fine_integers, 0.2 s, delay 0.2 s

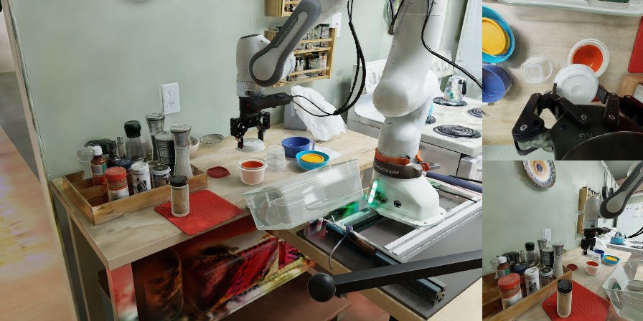R 385 227 105, -2 0 -100, -2 100 0, 79. Camera -598 973 572, 75 -54 -39, -58 -81 0
38519,22723,10521,300,-31239,68,7865

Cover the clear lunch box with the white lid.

34190,25425,9808,-26,-31442,-38,3838
